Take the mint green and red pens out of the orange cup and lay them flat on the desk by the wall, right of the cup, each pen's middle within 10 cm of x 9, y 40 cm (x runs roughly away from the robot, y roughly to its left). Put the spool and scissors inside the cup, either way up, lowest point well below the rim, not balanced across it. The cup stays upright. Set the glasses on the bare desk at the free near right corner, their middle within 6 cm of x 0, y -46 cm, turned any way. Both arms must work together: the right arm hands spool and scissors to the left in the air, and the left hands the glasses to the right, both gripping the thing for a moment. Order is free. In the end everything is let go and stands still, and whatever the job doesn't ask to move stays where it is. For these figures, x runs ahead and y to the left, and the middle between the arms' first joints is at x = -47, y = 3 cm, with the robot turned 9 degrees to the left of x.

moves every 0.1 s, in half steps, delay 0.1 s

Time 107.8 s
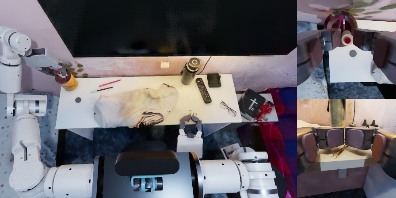C569 R573784339512505599599499488004e634761257 L362744389505599515600494506026e349692314

R500502502
R500504500
R500506500
R500506500
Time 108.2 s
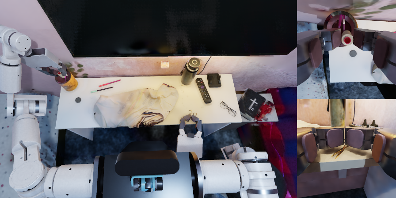C569 R573785339512505599599500488004e634761258 L362744389505599515600494506026e349692314

R500504500
R500504500
R500504500
R500506500
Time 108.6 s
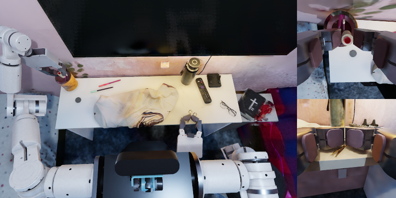C569 R573786339512505599599500488004e634761258 L362744389505599515600494506026e349692314

R500506502
R500504500
R500500500
hold
